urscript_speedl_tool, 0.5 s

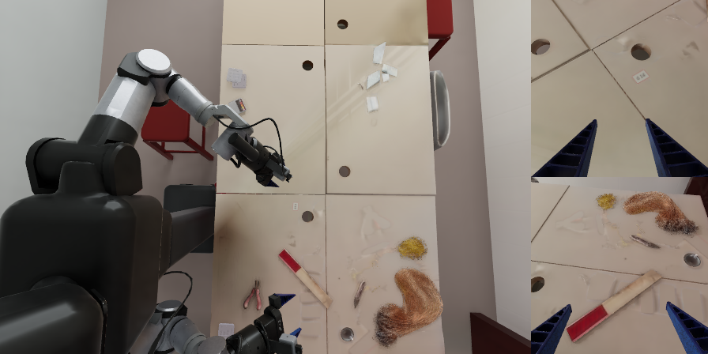R 96 677 -382, 80 59 13, 16 -1 -99, 103. L 60 775 54, 58 70 -41, -57 0 -82, 55. Camera 914, 0 100 8, 100 0 0

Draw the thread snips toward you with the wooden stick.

speedl(in_tool([0.000, 0.000, 0.000, 0.00, 0.00, 0.00]), a=5) # right
rq_move(0) # right
speedl(in_tool([-0.013, -0.081, -0.074, 0.05, 0.04, -0.04]), a=5) # left
rq_move(117) # left
